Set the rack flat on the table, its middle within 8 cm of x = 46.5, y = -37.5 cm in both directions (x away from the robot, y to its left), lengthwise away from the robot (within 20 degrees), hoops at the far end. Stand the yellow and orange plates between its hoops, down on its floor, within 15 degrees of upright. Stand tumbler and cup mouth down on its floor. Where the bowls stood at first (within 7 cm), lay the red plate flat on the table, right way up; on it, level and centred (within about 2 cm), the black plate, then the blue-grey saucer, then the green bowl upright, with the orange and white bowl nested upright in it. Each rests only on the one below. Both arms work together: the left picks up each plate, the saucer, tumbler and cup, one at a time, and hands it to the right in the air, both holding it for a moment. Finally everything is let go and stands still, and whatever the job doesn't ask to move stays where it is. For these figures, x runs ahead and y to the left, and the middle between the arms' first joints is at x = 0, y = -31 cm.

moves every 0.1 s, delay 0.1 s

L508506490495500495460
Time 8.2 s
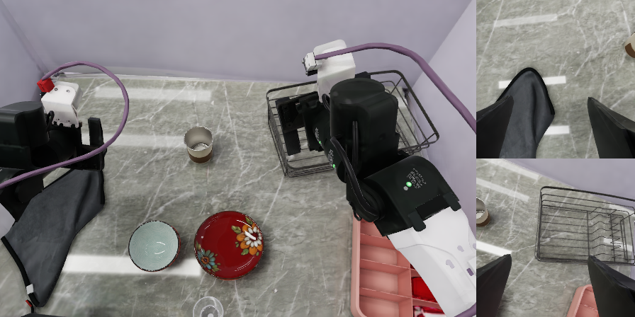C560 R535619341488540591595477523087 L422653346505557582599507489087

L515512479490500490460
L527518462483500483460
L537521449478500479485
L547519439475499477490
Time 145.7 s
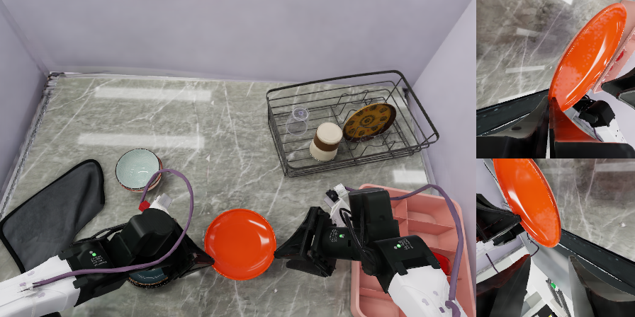C560 R526672292430566525562575476044 L489679293562571534562429534004

hold
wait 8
R498503505502501500500
R496505510503501501500
R493509511503502501500
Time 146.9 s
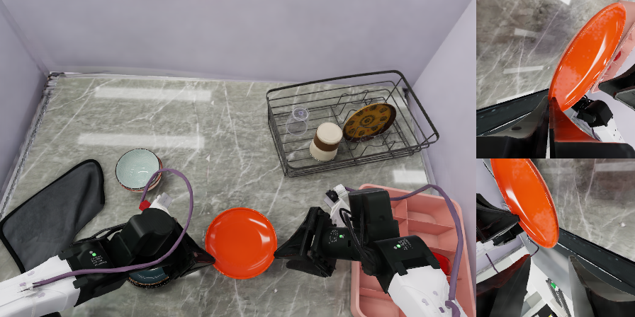C560 R526673292430566525562575476044 L489679293562570535561429534004

R491510514503502501500
R488510513503502500500
R486509513504501500500
R488508509503501499500
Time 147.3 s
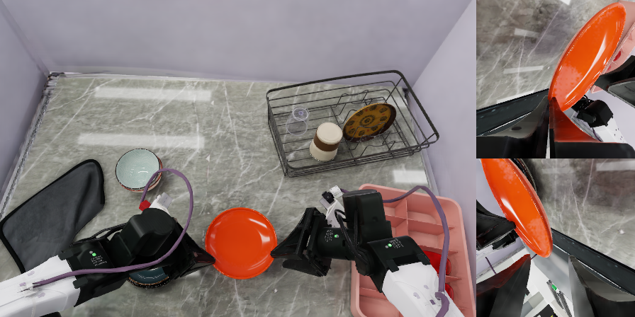C560 R524677293429566525561575475044 L489679293562570535561429534004

R491508505502500499500
R494505505
R496503505
R497501506
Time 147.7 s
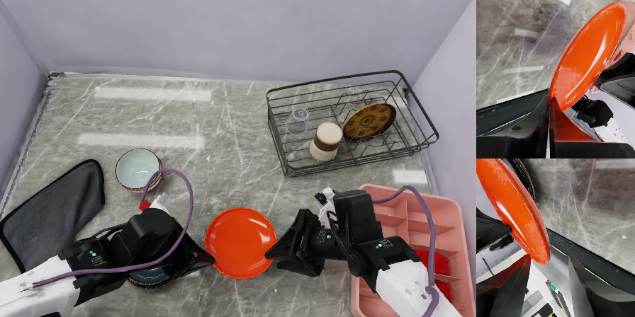C560 R522679293429566523562575475044 L489679293562570535561429534004

R497500506503501499500
R498500506
R498500505
R498500505
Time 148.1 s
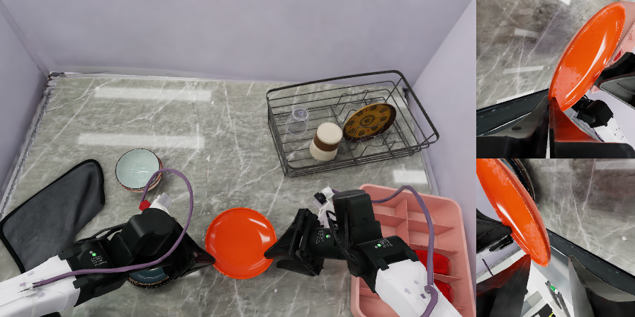C560 R522679294429566524562575476044 L489679293562570535561429534004

R499500504
R499500502
hold
hold
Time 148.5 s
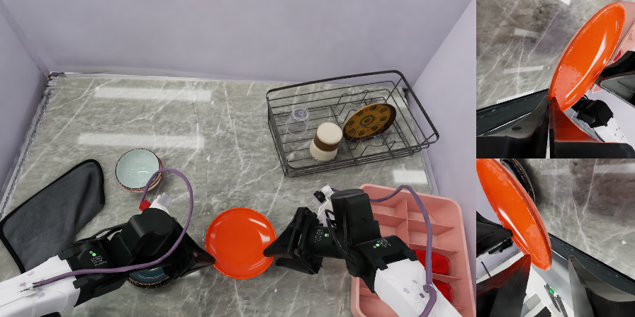C560 R521679295430567526562575476044 L489679293562570535561429534004

hold
R500499500500500500460
R500499500500500500460
R500499499500500500469
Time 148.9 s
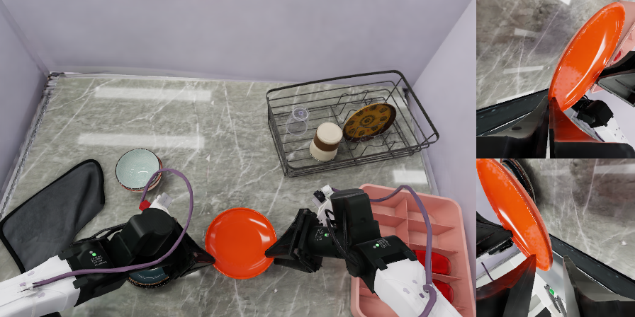C560 R521679295430567526562574476018 L489679293562570535561429534004

hold
hold
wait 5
L499501499500501500531
L499501499500501500531
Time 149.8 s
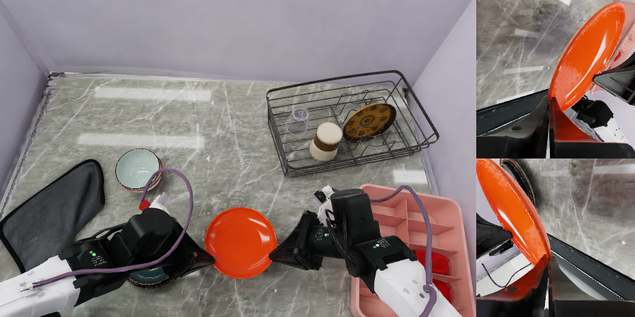C560 R521679295431567526562574475004 L489679293562570535561429534006

L499501499500501500527
hold
hold
hold
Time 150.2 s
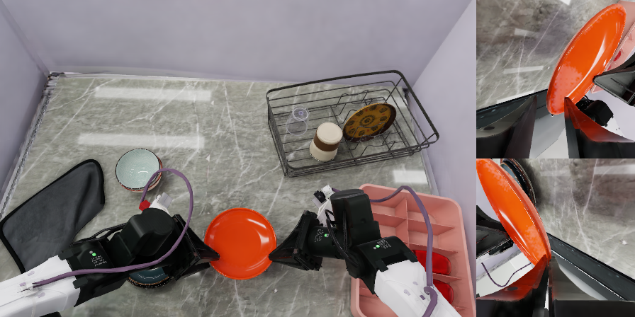C560 R521679295430567526562574476004 L489679293563570535561429533034

hold
hold
hold
L492500494498500503500
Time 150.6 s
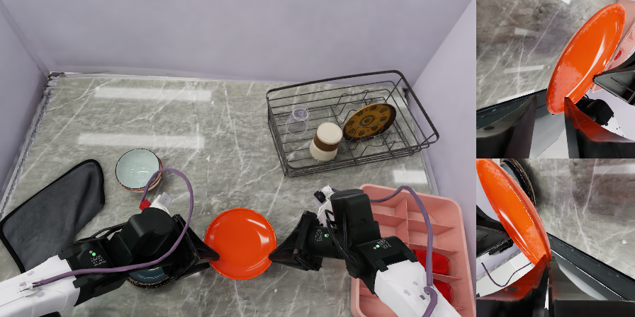C560 R521679295430567526562574476004 L489679293563570534562428533034

L484500488495500505500
R507499502504494497497 L468497489493497509500
R513497503509489494497 L455495492492493512500
R524489514517482491497 L445492506491487515500
R531478527525478488497 L441490517491483517500
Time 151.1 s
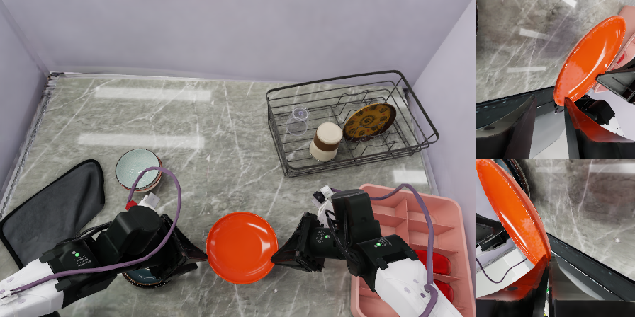C560 R524679294431569524567573484004 L479676293556575535563433539034

R537467540530476487497 L439494529490479519500
R540463544532474485497 L437499534489477520500
R543462546532474483497 L436506538486475521500
R545462546532474482497 L436511540484474521500
